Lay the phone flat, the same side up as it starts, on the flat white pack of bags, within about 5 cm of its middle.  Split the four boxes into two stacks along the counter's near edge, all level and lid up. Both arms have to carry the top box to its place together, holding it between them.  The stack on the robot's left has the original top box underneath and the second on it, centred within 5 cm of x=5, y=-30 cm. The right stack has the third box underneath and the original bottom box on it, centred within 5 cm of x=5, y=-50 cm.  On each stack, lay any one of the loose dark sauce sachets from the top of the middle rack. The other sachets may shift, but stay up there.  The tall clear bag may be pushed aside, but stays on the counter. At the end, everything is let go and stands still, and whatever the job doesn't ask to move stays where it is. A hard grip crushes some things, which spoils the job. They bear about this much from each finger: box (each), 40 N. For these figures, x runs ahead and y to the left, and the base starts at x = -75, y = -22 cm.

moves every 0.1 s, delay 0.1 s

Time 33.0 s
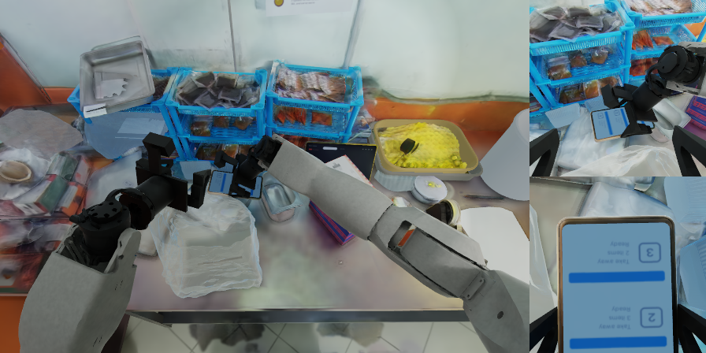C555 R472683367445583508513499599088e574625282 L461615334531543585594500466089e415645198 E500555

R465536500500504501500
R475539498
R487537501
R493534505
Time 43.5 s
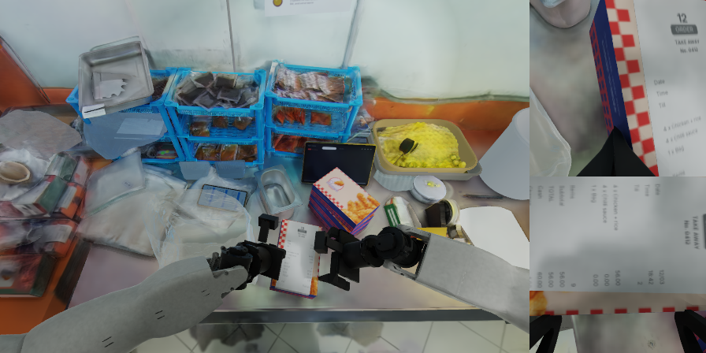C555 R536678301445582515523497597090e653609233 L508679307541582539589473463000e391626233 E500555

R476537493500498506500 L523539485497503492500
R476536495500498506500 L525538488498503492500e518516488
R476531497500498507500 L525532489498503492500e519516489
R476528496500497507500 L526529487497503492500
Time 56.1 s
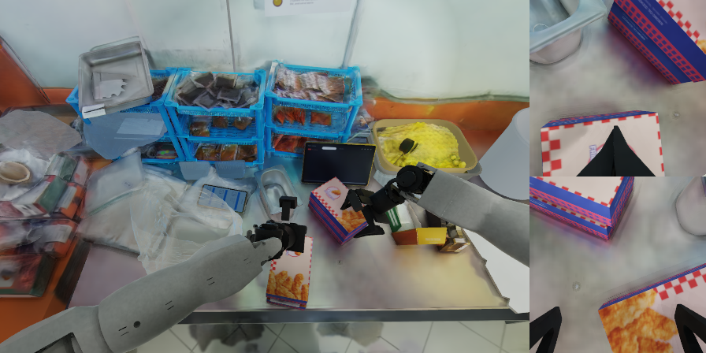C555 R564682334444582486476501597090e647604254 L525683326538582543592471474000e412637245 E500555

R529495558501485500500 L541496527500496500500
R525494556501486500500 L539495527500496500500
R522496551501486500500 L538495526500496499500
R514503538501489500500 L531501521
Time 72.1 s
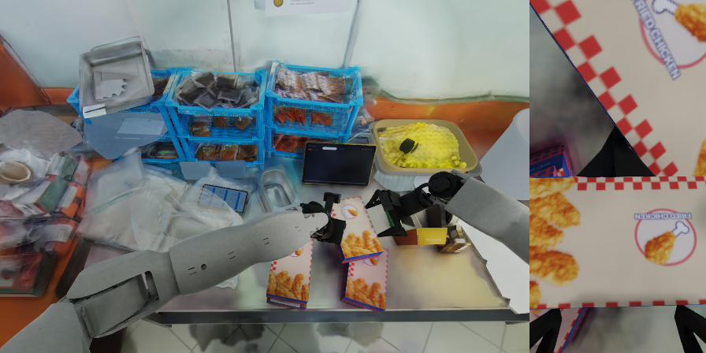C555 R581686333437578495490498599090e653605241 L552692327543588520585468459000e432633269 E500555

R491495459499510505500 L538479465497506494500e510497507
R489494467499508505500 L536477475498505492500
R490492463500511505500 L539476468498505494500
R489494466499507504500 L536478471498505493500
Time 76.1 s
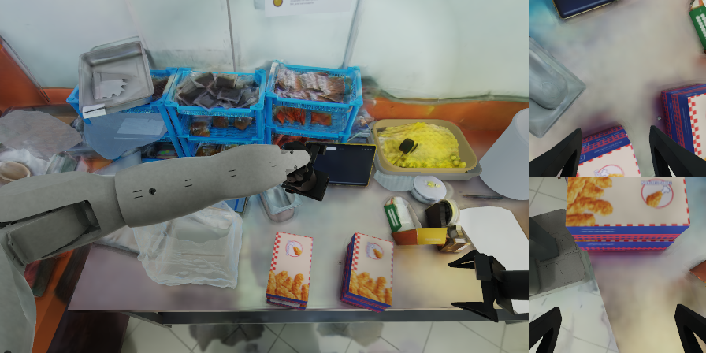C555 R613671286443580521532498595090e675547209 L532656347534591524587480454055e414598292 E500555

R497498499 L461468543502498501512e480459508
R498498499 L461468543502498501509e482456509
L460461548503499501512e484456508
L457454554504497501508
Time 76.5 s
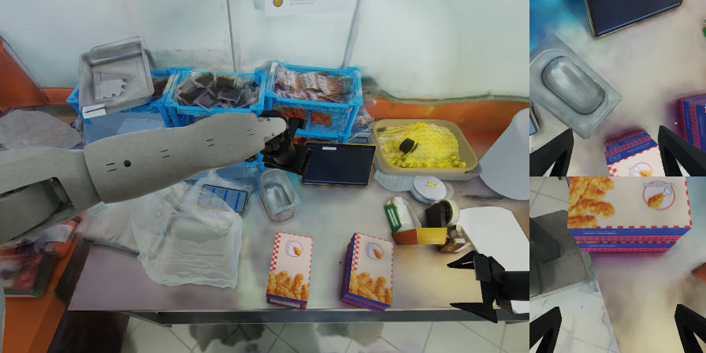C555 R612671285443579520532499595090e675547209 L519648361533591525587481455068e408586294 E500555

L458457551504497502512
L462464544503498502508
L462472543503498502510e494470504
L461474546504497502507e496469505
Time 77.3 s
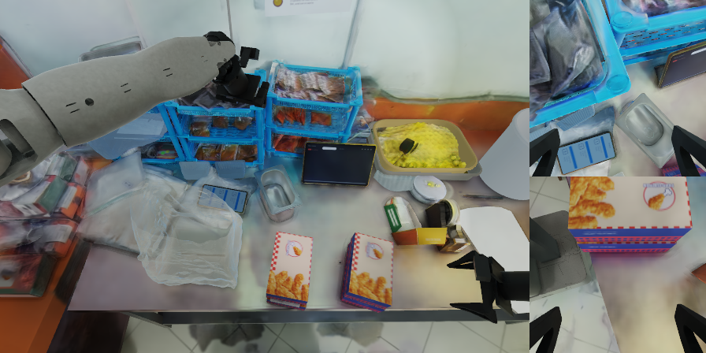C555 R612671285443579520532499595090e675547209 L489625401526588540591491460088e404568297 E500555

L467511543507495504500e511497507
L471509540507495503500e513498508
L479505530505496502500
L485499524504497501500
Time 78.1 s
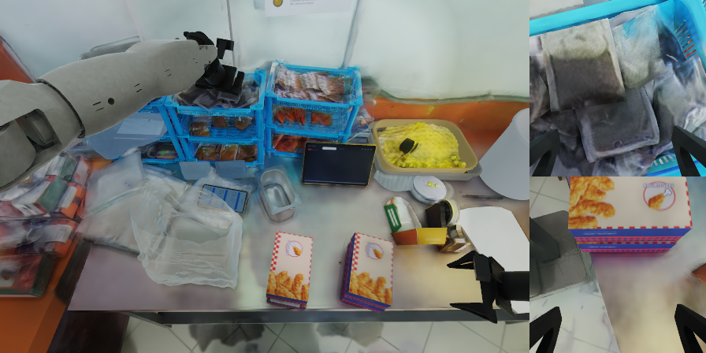C555 R612671285443579520532499595090e675547209 L472630422517584552595501468088e409569300 E500555

hold
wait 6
L501501503500495500500
L501502505500489500500
L505503506501489500500
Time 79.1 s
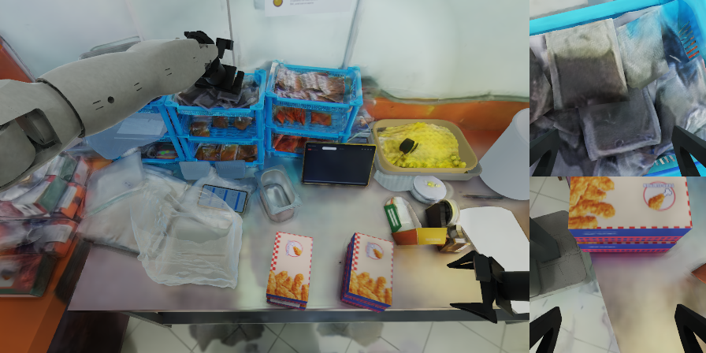C555 R612671285443579520532499595090e675547209 L471630422513584553596502473088e410569301 E500555

L507507503500490499500
L505509503499488500500
L502508504499489500500
L503508503500494500500
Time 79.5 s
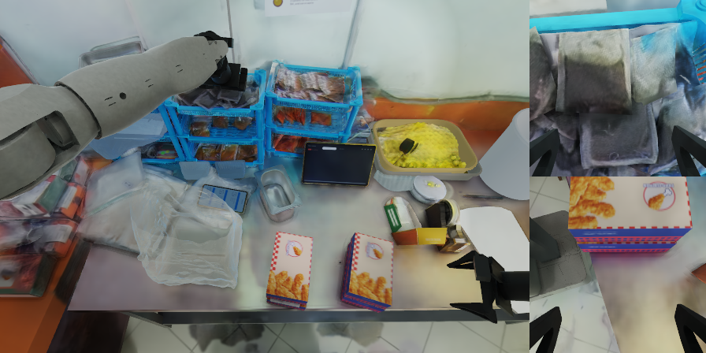C555 R612671285443579520532499595090e675547209 L473631425504583555599502488088e414572302 E500555

L504508501
L500509500
L498510499
L498509500
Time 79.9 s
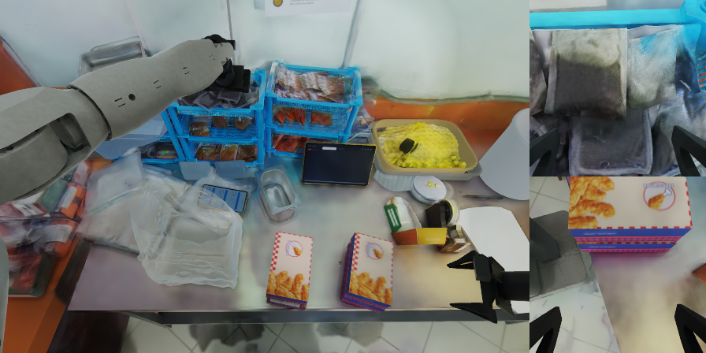C555 R612671285443579520532499595090e675547209 L474633425503583556600502492088e417574303 E500555

L498510500
L499511500
L500511499
L501508499
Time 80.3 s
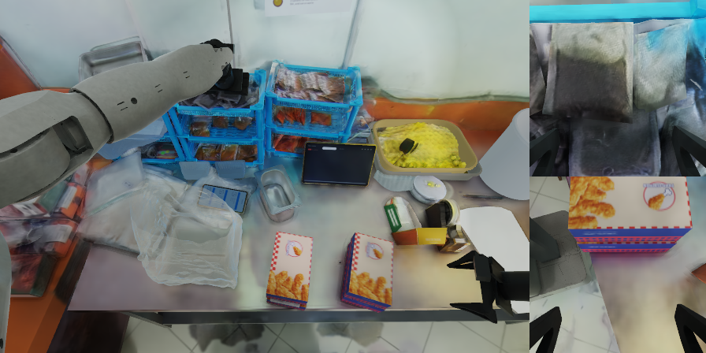C555 R612671285443579520532499595090e675547209 L473636425503583556600502492088e417575303 E500555

L500507499
L500508499
L500511499
L500500500
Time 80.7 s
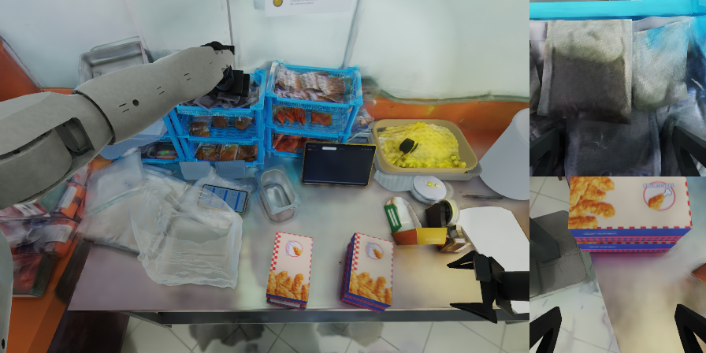C555 R612671285443579520532499595090e675547209 L474636426503583556600502492088e417575303 E500555

L500500500500500500500
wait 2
L499502499500500500495
L499501499500500500495
L499501500500500500492
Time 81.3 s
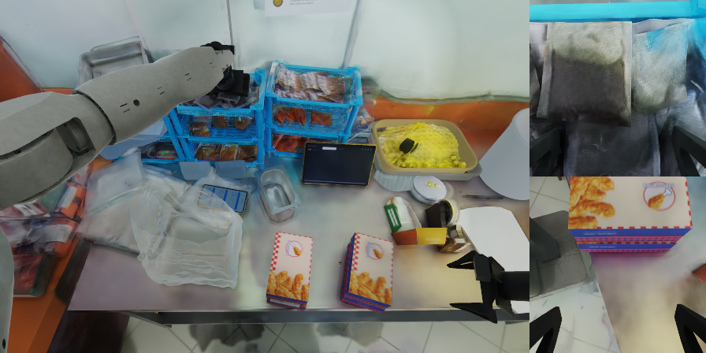C555 R612671285443579520532499595090e675547209 L474636426503582556600502492086e417575303 E500555

L500501499500500500492
L500501499500500500492
L500501499499500500492
L501501499499500500492
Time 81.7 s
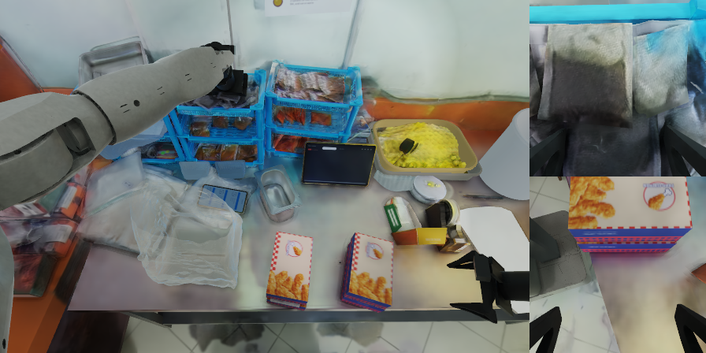C555 R612671285443579520532499595090e675547209 L474636426503582557600502492075e417575303 E500555

L500500499500500500492
L500500499500500500492
L499500500500500500492
L500499500500500500492
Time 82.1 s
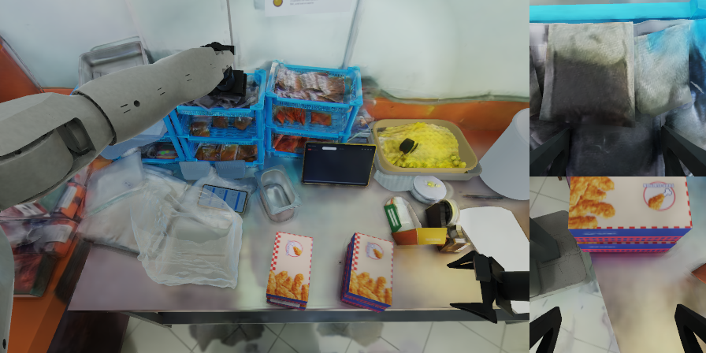C555 R612671285443579520532499595090e675547209 L474637426503582557600502492070e417575303 E500555

L500500500500500500506
hold
L500496494
L499493488
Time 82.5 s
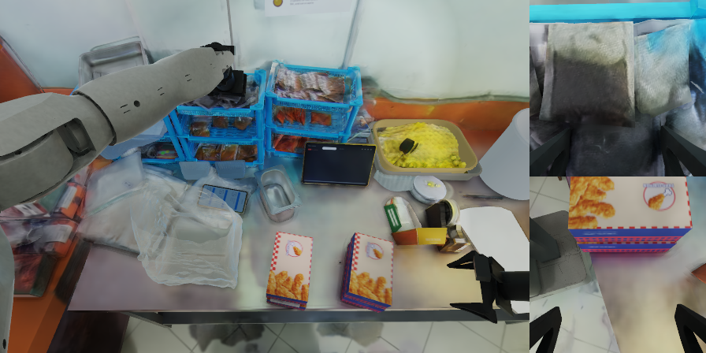C555 R612671285443579520532499595090e675547209 L474637426503582557600502492069e417575302 E500555

L501488482
L497483482
L497468483500504500500
L497455485501508500500
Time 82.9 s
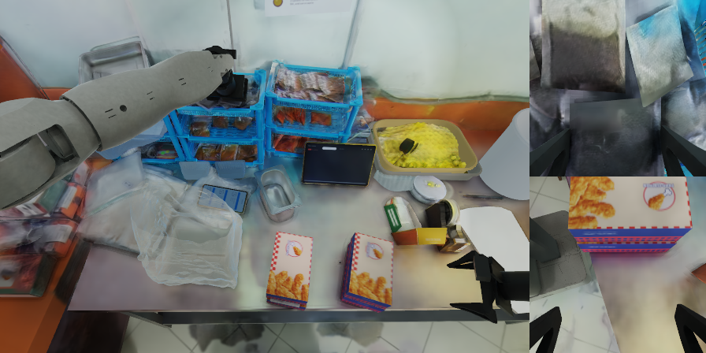C555 R612671285443579520532499595090e675547209 L475635418504583555599502490069e411575300 E500555

L496462494502505499500
L495473503503501499500
L496489505
L501495502
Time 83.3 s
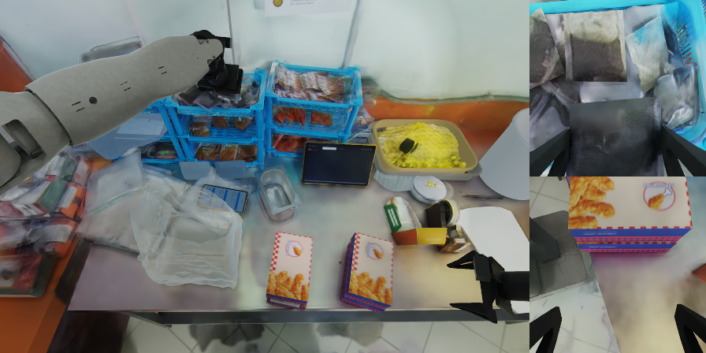C555 R612671285443579520532499595090e675547209 L472625415507583555599502485069e405571297 E500555

L501495502
L501493502
L501493502
L501495502
L501497501
L500497501
L500497500
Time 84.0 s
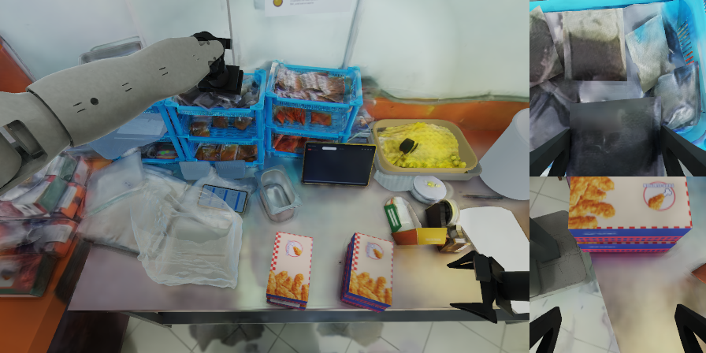C555 R612671285443579520532499595090e675547209 L473626415507583555599502485069e405571297 E500555

L499497501
L499498501
L499497501
L500498500
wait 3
L508499493500504500500
L517499486500508500500
L533500474500516499500
L540502466500521499500
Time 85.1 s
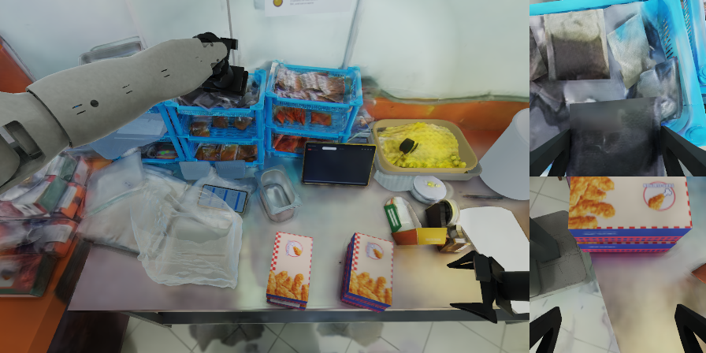C555 R612671285443579520532499595090e675547209 L479625412512582555597501477069e405570297 E500555

L542504460500522500500
L542505458500521500500
L544508456500518500500
L544511455500515500500
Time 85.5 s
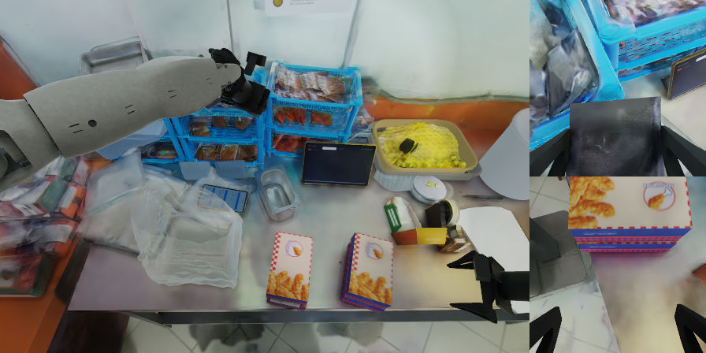C555 R612671285443579520532499595090e675547209 L496627396529582550586500449069e402570296 E500555

L542517454500511500500
L542520453500508499500
L540526451499506500500
L541528449498506500500
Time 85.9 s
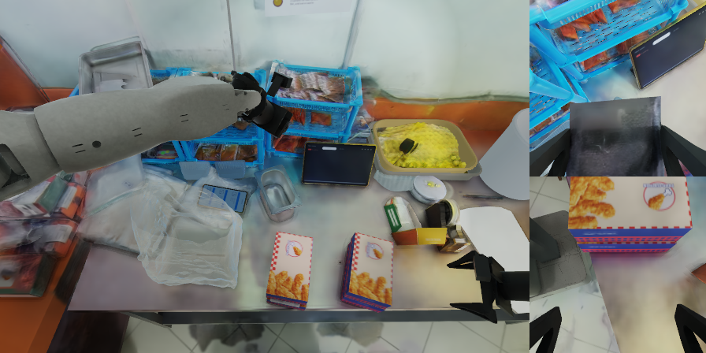C555 R612671285443579520532499595090e675547209 L510632380535581547579502439069e402573295 E500555

L542526449498506500500e512527499
L542525450499505500500e514530498
L541528449499505500500
L542529448498505499500
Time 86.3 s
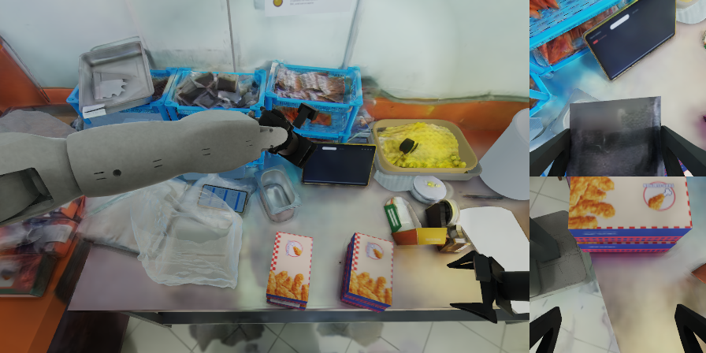C555 R612671285443579520532499595090e675547209 L525641363537581545575502434069e407582295 E500555

L542525449499505499500
L542523450499505500500
L542523449499506500500e525535496
L543524449499506499500e527539493
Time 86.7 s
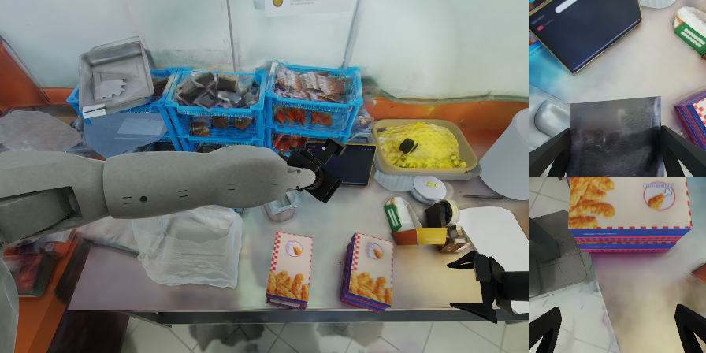C555 R612671285443579520532499595090e675547209 L540650345540581542571502430069e414591295 E500555

L542527446499505499500
L542529443498505500500
L543524446498506500500
L543521450499505499500e534537487
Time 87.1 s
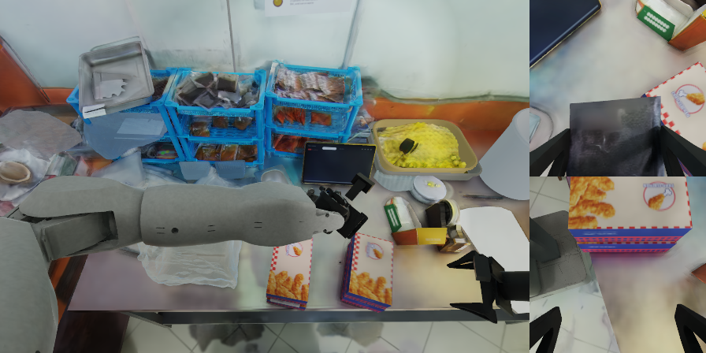C555 R612671285443579520532499595090e675547209 L555660326543582539566501425069e424604293 E500555

L541522453500505499500e534541482
L540527450499504500500e534542478
L531537453497504501500
L526536464498503500500
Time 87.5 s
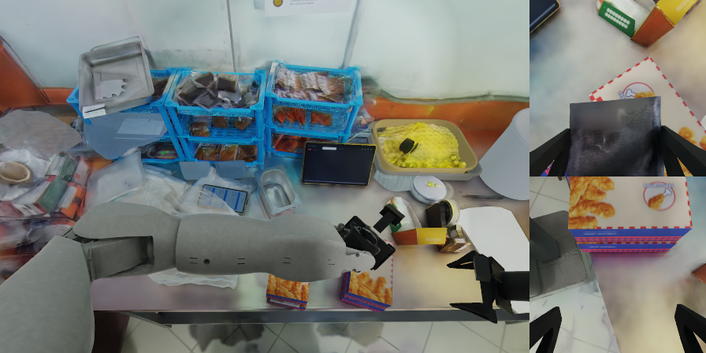C555 R612671285443579520532499595090e675547209 L569668310545581538562502422069e436616288 E500555

L515535482e514527477
L507535493e509528473
L502532493
L500529488497501501500
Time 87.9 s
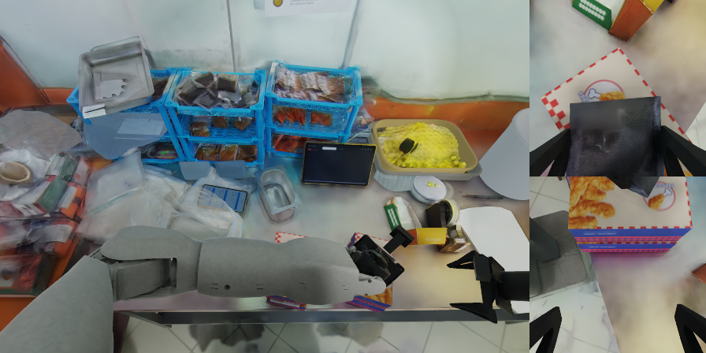C555 R612671285443579520532499595090e675547209 L575680305546580538561502421069e442626281 E500555

L500515494498501500521e501513484
L502505502500500499521e501512484
L500504498500499500514
L499509490
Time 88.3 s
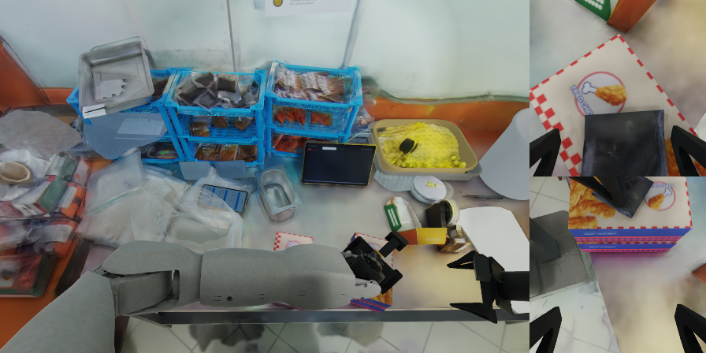C555 R612671285443579520532499595090e675547209 L575685305547580538561501421087e442630276 E500555

L499504494
L500500498
L500499498
hold
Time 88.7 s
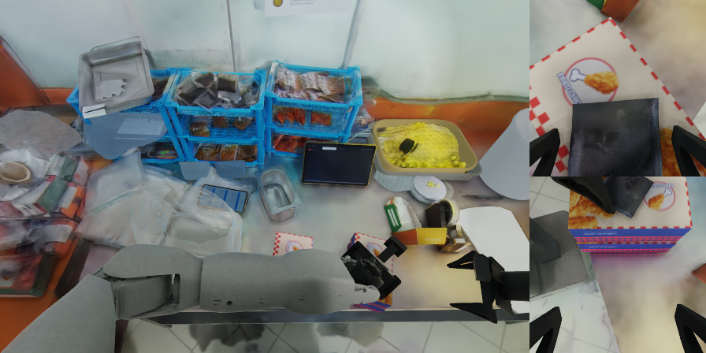C555 R612671285443579520532499595090e675547209 L575687302546581536561501421088e442631275 E500555

hold
L500489499
L500478499
L499465501
L496460503
L488462513500499500500
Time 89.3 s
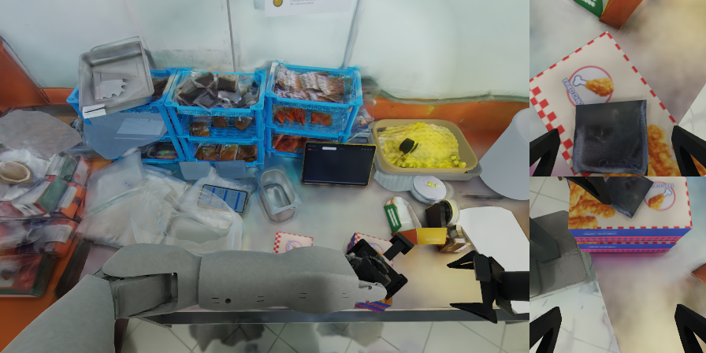C555 R612671285443579520532499595090e675547209 L576679301546581535561500420088e442630276 E500555

L478469523501497500500
L466475533501495501500
L458477538501494502500
L454476542501494502500e463467518
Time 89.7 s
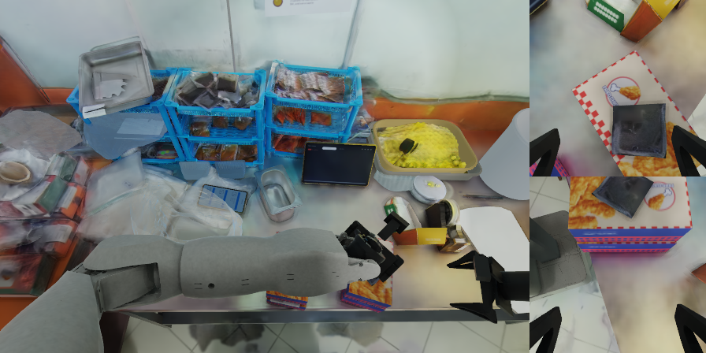C555 R612671285443579520532499595090e675547209 L568667310545581537564500423088e435625279 E500555

L455475542502495501500e463462520
L454471545502494501500
L453469548502493501500
L455473544502494501500e467464511
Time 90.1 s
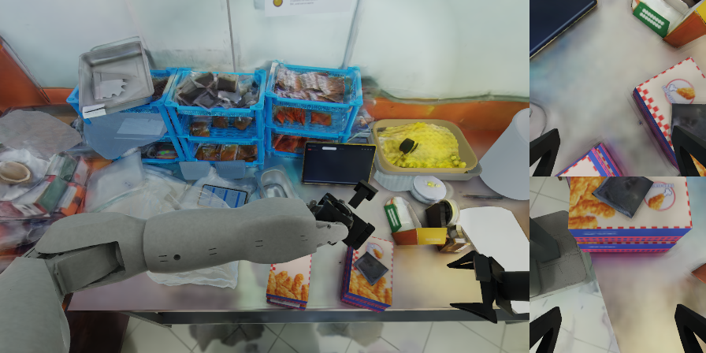C555 R612671285443579520532499595090e675547209 L551657326541581542570502428088e422614284 E500555

L456477539501495501500e468460511
L456473542501494501500
L454468548503493501500
L456471544502494501500e473463505
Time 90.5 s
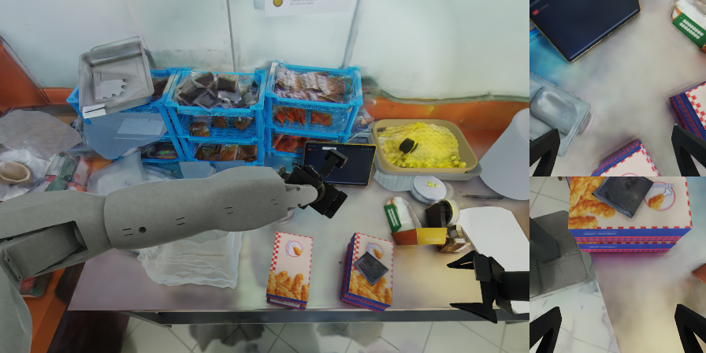C555 R612671285443579520532499595090e675547209 L535648342536581546575504434088e411602287 E500555

L455476540500495501500e474460505
L454473543501494501500
L452467548503493501500
L454471544502493501500
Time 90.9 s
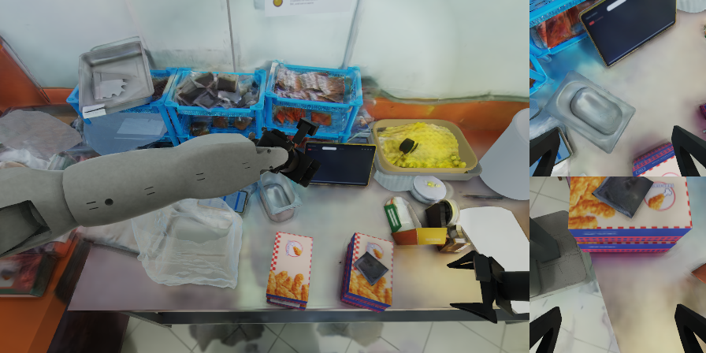C555 R612671285443579520532499595090e675547209 L519639357532581549579505439088e402590288 E500555

L456475540500494501500e482465501
L456475540500494501500e484463502
L454469544501494501500e485463502
L452464550503493501500
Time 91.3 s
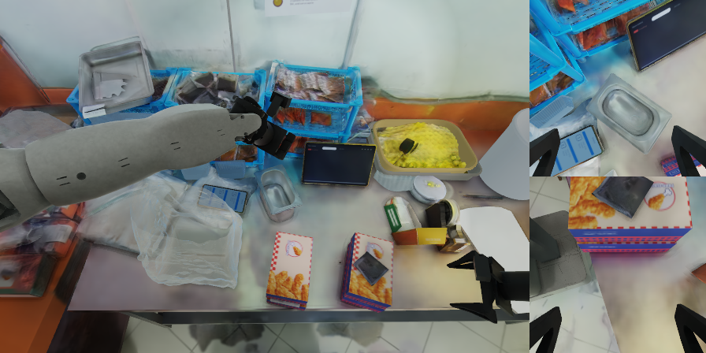C555 R612671285443579520532499595090e675547209 L504632372528582550583505445088e397581288 E500555

L453469546503493501500
L456479543502491501500
L457485543501488502500e500479506
L458491547501485502500e507481510
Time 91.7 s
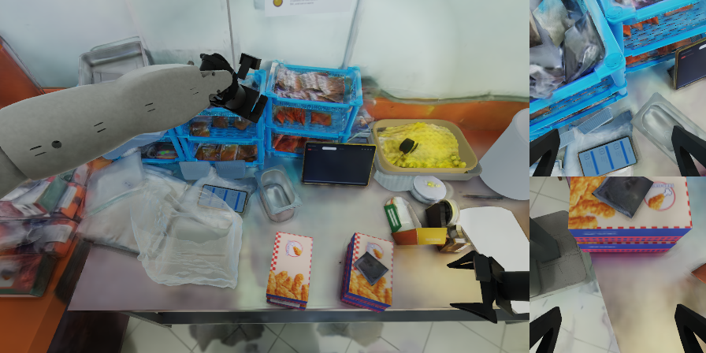C555 R612671285443579520532499595090e675547209 L486622390520581555589508455088e394573289 E500555

L459490551503483503500
L464491553505480502500
L468502549503480502500
L469508547502480502500
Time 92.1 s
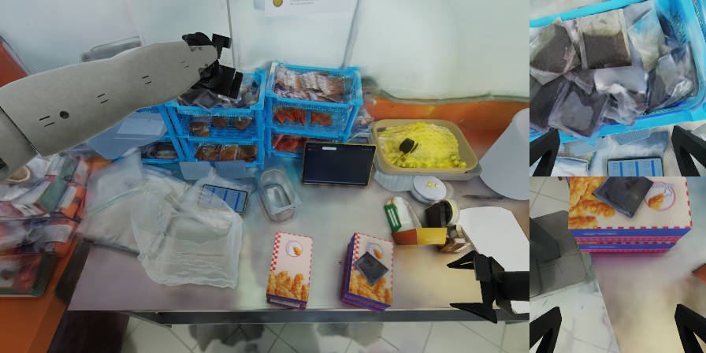C555 R612671285443579520532499595090e675547209 L468619410502579562597513480088e398569293 E500555

L467511547502479503500e535500522
L471510543502480502500e537499522
L474506541502482503500
L484499532502487501500
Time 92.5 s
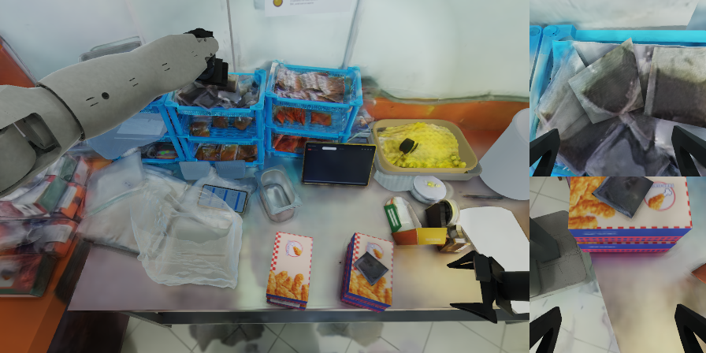C555 R612671285443579520532499595090e675547209 L454625427481577561598518508088e410571300 E500555

L490498522501491501500
L498499510501496500500
L498498504
L500498501
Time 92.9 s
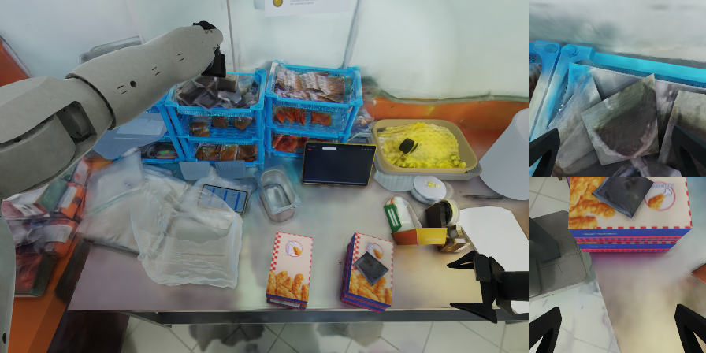C555 R612671285443579520532499595090e675547209 L452625435474576560596519519088e420571305 E500555

L499498500
L498499500
L498499500
L499498500
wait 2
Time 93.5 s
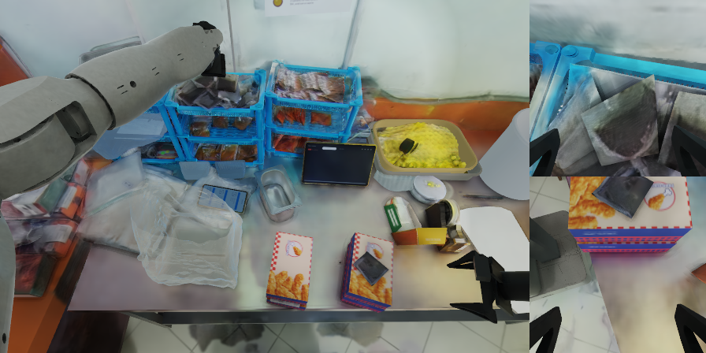C555 R612671285443579520532499595090e675547209 L451625435474576560596518519088e420571305 E500555

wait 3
L499500503500498500500
L499502505500495500500
L498503507500493500500
L504503507500495499500
L507505506499495499500
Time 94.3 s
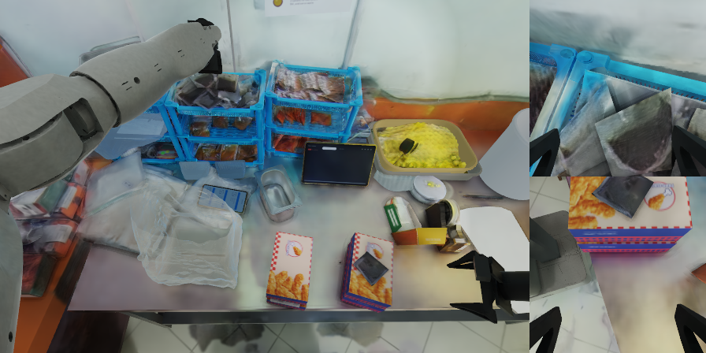C555 R612671285443579520532499595090e675547209 L448624437469575559595519527088e423572306 E500555

L504506505499494500500
L501506506500494500500
L502505506500495500500
L502507503499497500500
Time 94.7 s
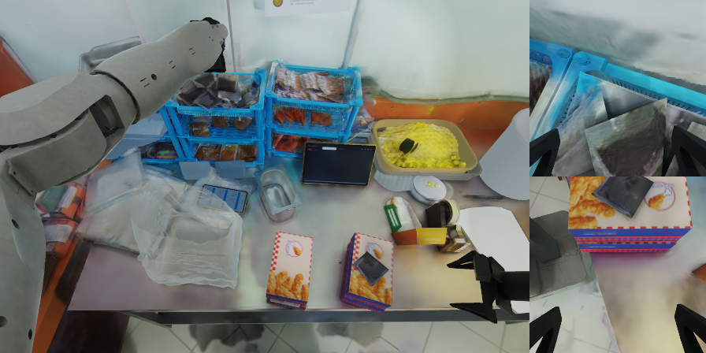C555 R612671285443579520532499595090e675547209 L449625440465575556592519534088e430573308 E500555

L503508500
L502509499
L501510499
L501510500
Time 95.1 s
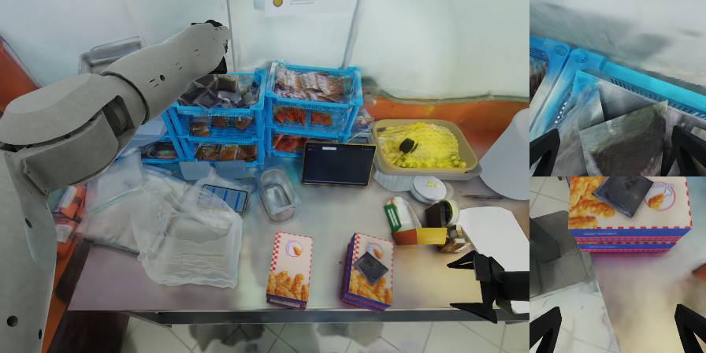C555 R612671285443579520532499595090e675547209 L449628440463575555592519535088e433574309 E500555

L502510500
L502510500
L502510499
L501507499
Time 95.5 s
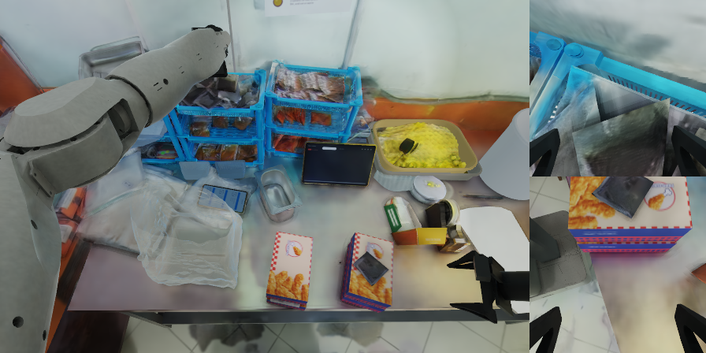C555 R612671285443579520532499595090e675547209 L449631440464575555592518536088e434575309 E500555

L501507499
L501507500
L502509500
L502511499
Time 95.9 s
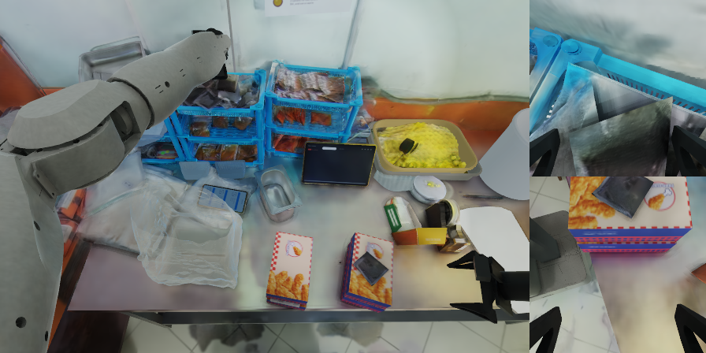C555 R612671285443579520532499595090e675547209 L449632440464575555592518536088e434576309 E500555

L502513499
L500500500500500500500
L500500500
hold
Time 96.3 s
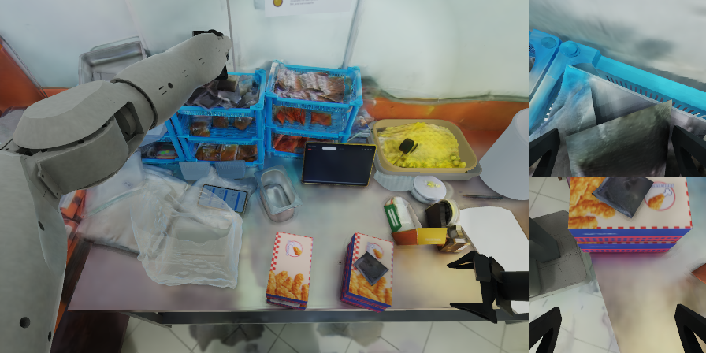C555 R612671285443579520532499595090e675547209 L449633441463575556591518536088e435576309 E500555

L501502500
L501501499500500500495
L500501499500500500495
L500502499499500500492
L501502499499500500492
